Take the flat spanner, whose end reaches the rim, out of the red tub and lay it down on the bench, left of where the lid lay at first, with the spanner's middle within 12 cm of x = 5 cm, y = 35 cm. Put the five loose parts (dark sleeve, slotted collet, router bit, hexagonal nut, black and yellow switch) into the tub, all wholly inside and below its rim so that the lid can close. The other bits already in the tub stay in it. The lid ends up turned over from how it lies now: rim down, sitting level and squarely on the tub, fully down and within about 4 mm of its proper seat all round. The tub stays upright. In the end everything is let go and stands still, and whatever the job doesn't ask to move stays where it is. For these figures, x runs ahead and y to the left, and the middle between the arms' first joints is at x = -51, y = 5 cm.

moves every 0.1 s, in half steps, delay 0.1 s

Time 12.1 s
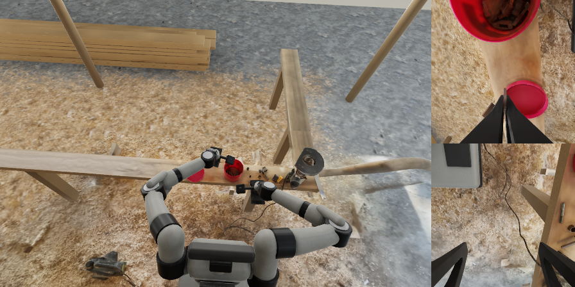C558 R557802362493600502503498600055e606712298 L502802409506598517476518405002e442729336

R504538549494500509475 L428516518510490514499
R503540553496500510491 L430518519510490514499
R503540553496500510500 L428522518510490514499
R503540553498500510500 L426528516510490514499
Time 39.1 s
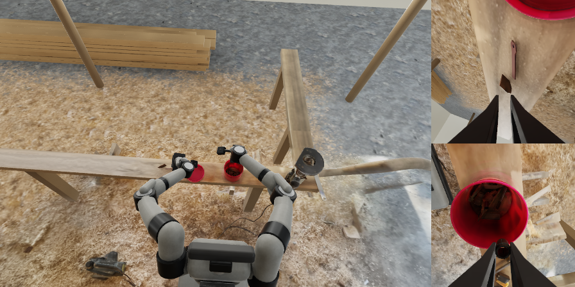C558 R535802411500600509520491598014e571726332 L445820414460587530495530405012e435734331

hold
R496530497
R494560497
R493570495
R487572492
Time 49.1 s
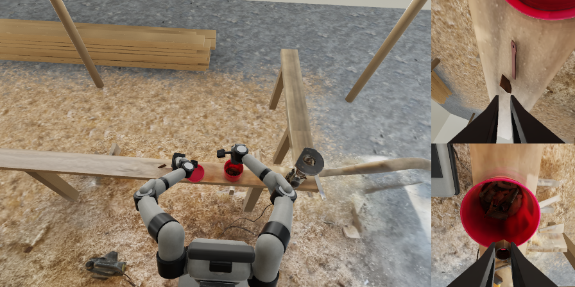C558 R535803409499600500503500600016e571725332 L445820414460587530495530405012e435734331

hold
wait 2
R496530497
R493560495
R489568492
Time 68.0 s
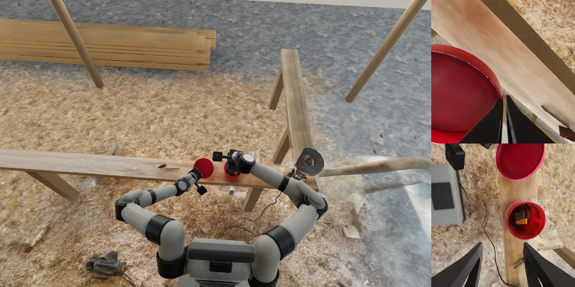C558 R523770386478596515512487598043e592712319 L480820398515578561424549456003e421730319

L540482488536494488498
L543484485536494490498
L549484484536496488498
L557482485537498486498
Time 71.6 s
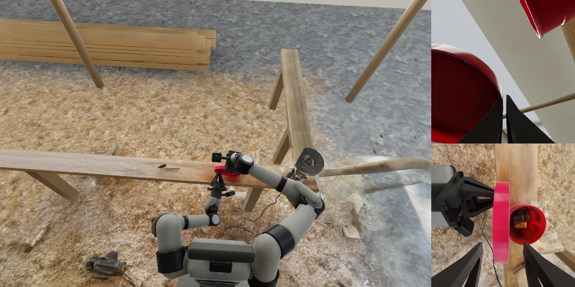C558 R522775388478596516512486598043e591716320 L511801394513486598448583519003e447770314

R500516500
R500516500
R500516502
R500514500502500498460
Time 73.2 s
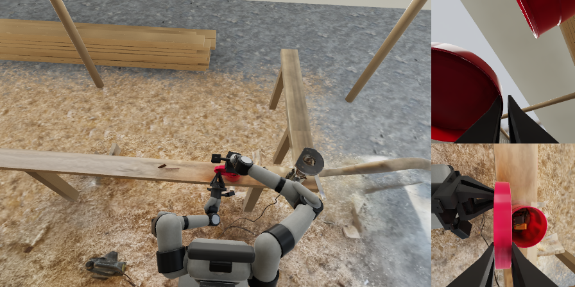C558 R522778388478596517512486598016e591718320 L510802394512486598448583518022e447770314

hold
hold
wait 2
L495504471
L491508444
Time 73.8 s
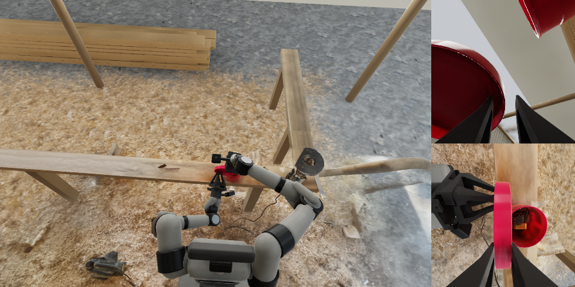C558 R522778388478596517512486598016e591718320 L510801393512485598448583520024e446769314

R504506501517498497490 L480512436490500500500
R510512504531496495490 L468510446480498501500e452482486
R510520500535496496490 L457494466471498501500e438460498
R516522503533496495490 L451488478465496502500
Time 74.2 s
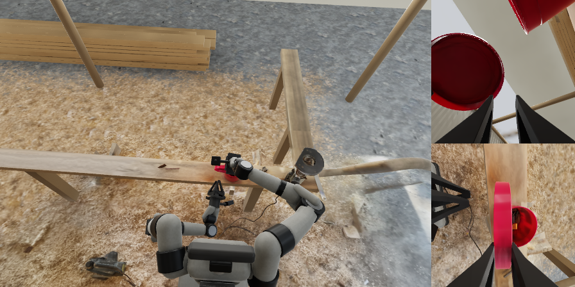C558 R522779389480592532510469595016e593720317 L507802381513497599448585509024e439765313

R514518502535496496490 L448486481463496506540
R510516502537496496490 L446486483463496506540
R510518502537496496490 L446484485463496504540e430438482
R510520500535496496490 L446490483461496506533e430440472
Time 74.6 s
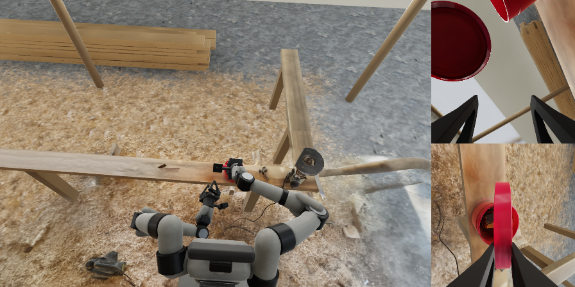C558 R525782391482581555506445583016e597726312 L498799377512524596447583485068e427752313

R510518502535496496490 L445494475461496506522
R508518501535494496490 L448494473459498505509
R511530506535494498490 L447492477459498505500
R519542509535496498490 L445490477461496506500
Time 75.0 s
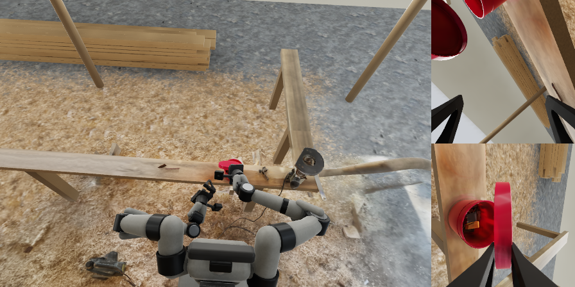C558 R526785393481564574502425566016e599732308 L490797371511550586445575463089e415738308

R527554511533498495490 L445490477461496506500
R525556508534498493490 L447488477461496504500
R517548509533496495490 L451488480465496504500
R509542508527496498490 L457492479469496505500e486424475
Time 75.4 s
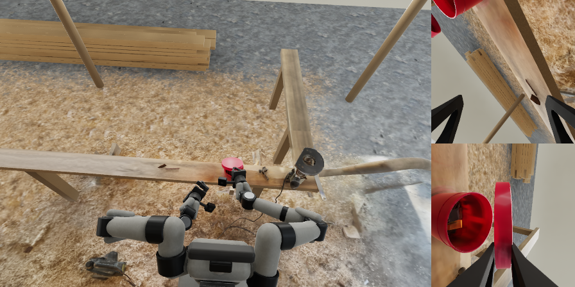C558 R533795396482545588497411545016e599739305 L480795367508571570444561444089e409724302

R501532504520496499490 L466494482473498504500e493432483
R498516502512498500490 L481490493488500502500
R501508506512498500490e495540481 L487490496490500500500
R501506508514498500490e496546477 L487496492488500500500
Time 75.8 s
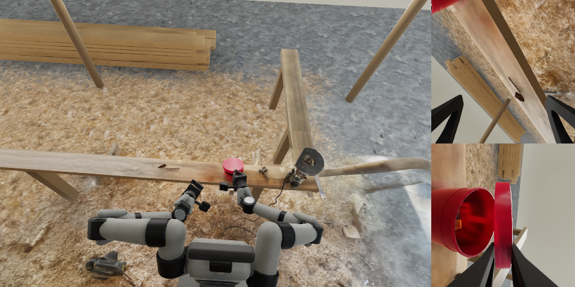C558 R534799397481534592495406534016e598746303 L476795364506580560444552436089e407713299

R502520498510498500490 L485494491488500500500
R495524493506498501490 L487498490488498502500e507464497
R500512502508500499490 L489498490489498502500e508464499
R497506504508498499490e493536479 L490494500494500501500
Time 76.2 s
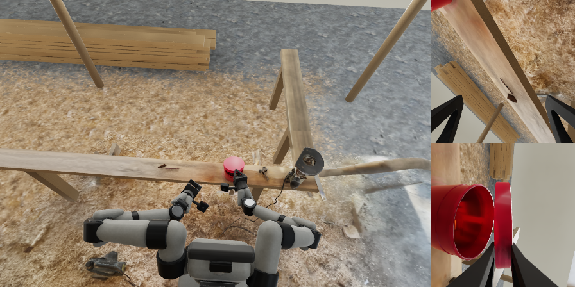C558 R534803397481530593494405530016e597752300 L472794361503585552444545430089e407709297

R499504504510498500490e494540473 L495492503494502499500
R501514496506498501490 L492496497492500499500
R491516490 L490498496
R496502499 L492500497e508482501
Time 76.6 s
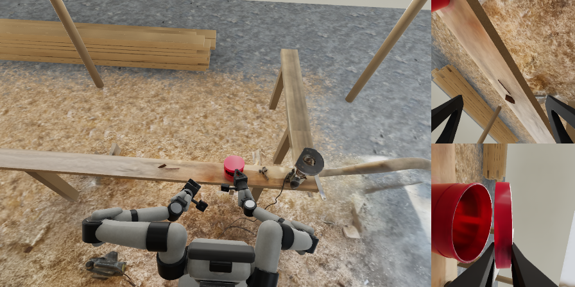C558 R535805398480526594494403525016e596757297 L472793362505586550444544430089e407705296

R496494501e496514489 Le507484505
R496494501e498514489
R494500497 L505498505
R492500497 L504500503
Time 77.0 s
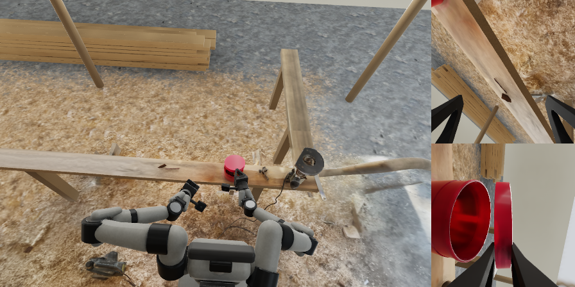C558 R536804399480524595494403523016e596758296 L471793362504587549444543429089e408703296

R496498499 L502504498
hold
R498496502
hold
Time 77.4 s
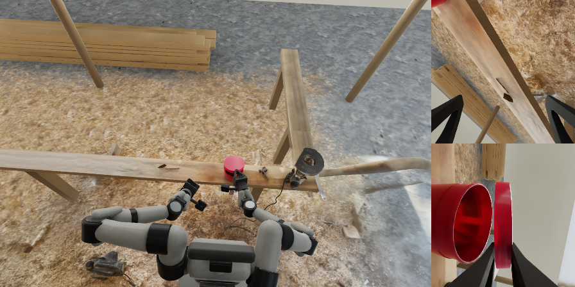C558 R535804398480524595494403524016e596759296 L471793362504587549444543429089e408704296

hold
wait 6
R502504502
R503508505
R503516505
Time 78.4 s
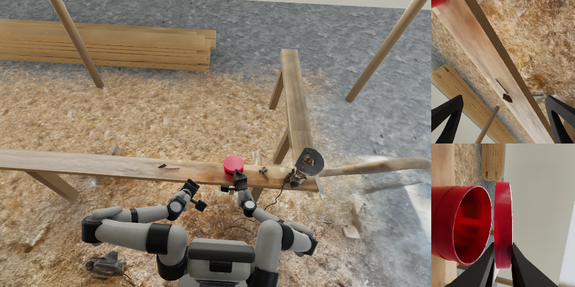C558 R534804399479524595495403523016e596760295 L471793362504587549444543429089e408704296

R506524501e489530482
R506526499e488534476
R503530492
R498526489500500502490
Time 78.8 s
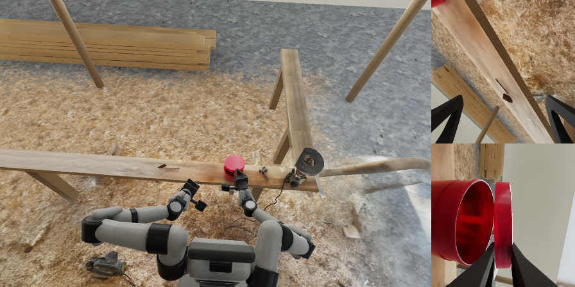C558 R535807399480524595495403523016e594764293 L471793362504587549444543429089e408704296

R503520492
R505516493502502500490e491524478
R505510497506502499490e488528476
R501514492506500501490
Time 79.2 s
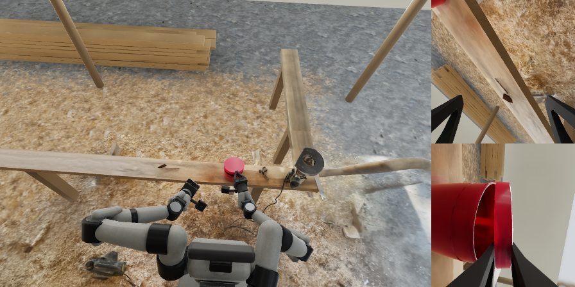C558 R537809399481521596494402520016e593767291 L471793362504587549444543429089e408704296

R496518489
R503514494502500500490
R503508496506500501490e486526477
R503508496508500501490e481532470
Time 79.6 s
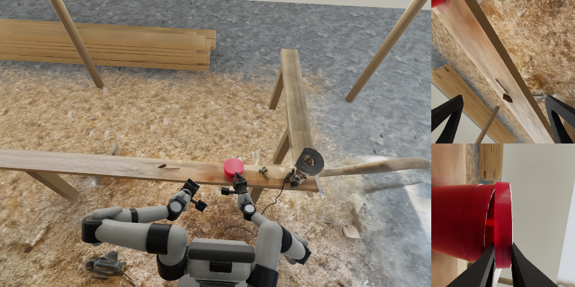C558 R536811398479519596495402518016e591770288 L471793362504587549444543429089e408704296

R501514492
R497510491
hold
hold
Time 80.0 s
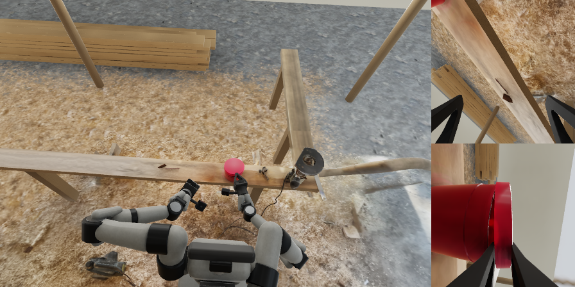C558 R536813397480517596496402517016e589773285 L471793362504587549444543429089e408704296

hold
R502502498
R505500497
R503500496
R502500498e496508489
R500498500500500500514e492512487
R500498498500502500507
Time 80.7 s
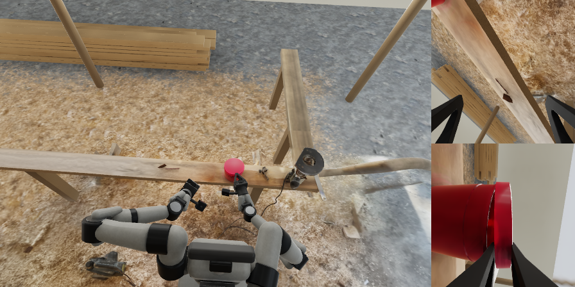C558 R537812397480517596495401516017e589773284 L471793362504587549444543429089e408704296

R495498493500500502505
R502500490
R504504487
R507504485e495514471
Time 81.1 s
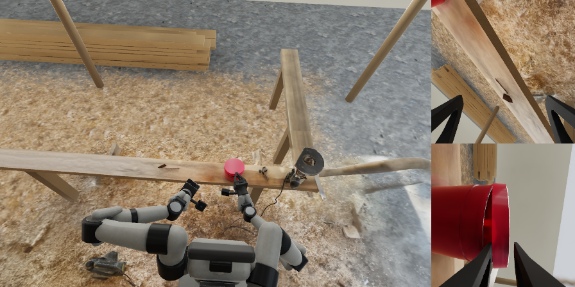C558 R536811396479516596496401516023e589775282 L471793362504587549444543429089e408704296

R507504485e491516468
R505508485
R505500472
R509490461
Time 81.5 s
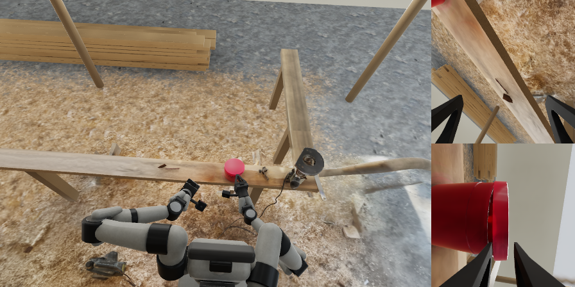C558 R536810393479516597497401515023e590775277 L471793362504587549444543429089e408704296

R513484458487500496540e529482462
R514478464475502494540e539468472
R511464471473502491540
R512462476471500491535
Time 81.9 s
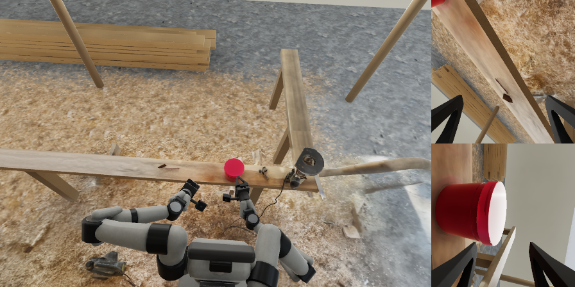C558 R538806385481529594494404528067e596769273 L471793362504587549444543429089e408704296

R508460477469498493523
R510458479469500491510
R506476487483500493500e529452523
R505492497e514474514
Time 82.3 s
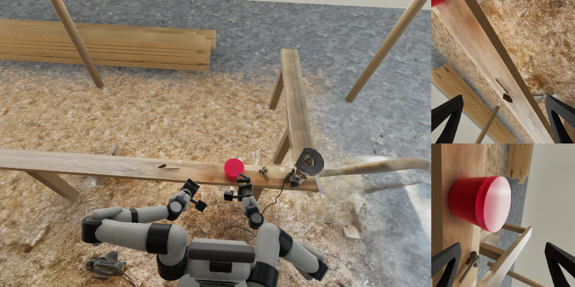C558 R538798381481547586490412546089e603761275 L471793362504587549444543429089e408704296

R508504501
R508502503
R506504501
R506504501
R506502503
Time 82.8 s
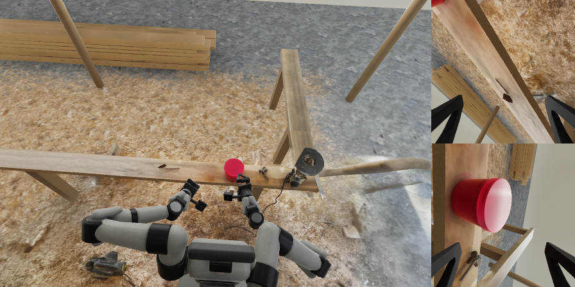C558 R538798381481547586489412546089e604758276 L471793362504587549444543429089e408704296

R504500501
hold
hold
hold
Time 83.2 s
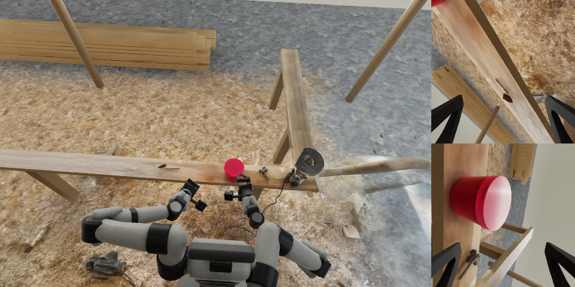C558 R539798381482547586489412546089e604758276 L471793362504587549444543429089e408704296

hold
hold
hold
hold
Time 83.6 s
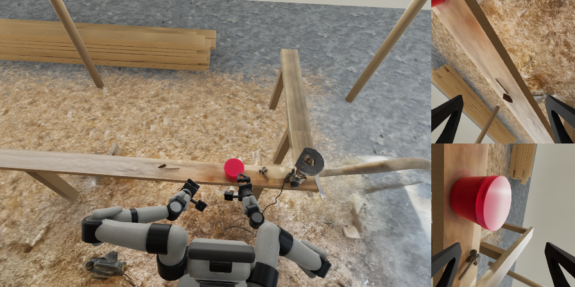C558 R539798381482547586489412546089e604758276 L471793362504587549444543429089e408704296

hold
hold
hold
hold
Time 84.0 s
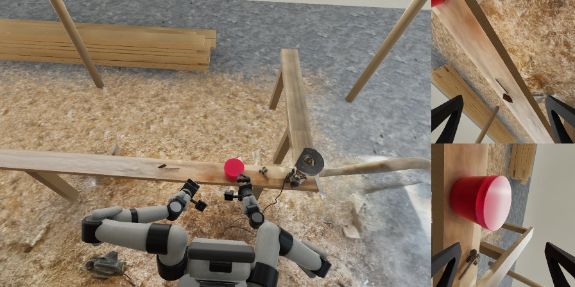C558 R539798381482547586489412546089e604758276 L471793362504587549444543429089e408704296

hold
hold
hold
hold
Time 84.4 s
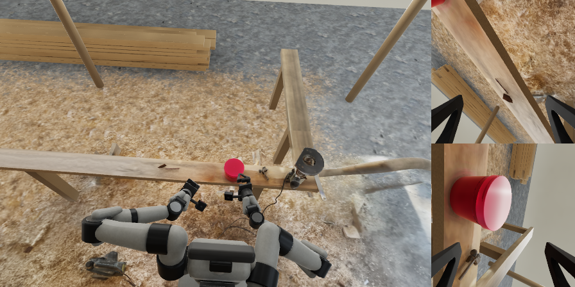C558 R539798381482547586489412546089e604758276 L471793362504587549444543429089e408704296

done
